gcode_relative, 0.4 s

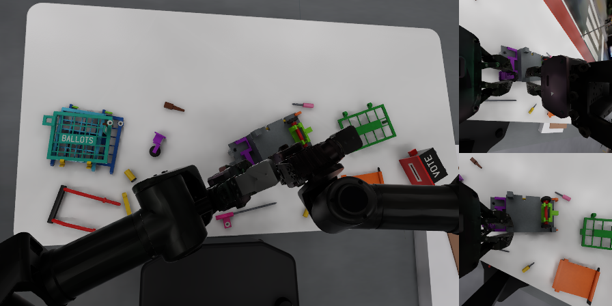R 385 -69 54, 5 -5 -100, -90 -43 -2, 16. L 373 -8 56, 28 -57 -77, -91 -41 -3, 21. Camera 300 194 843, 15 -18 -97, -3 -98 18

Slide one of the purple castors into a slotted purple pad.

T1 G91 G1 X-0.9 Y1.3 Z0.1 A0.0 B0.0 C0.0 S0.0
T2 G91 G1 X-4.3 Y9.0 Z2.0 A0.0 B0.0 C0.0 S0.0
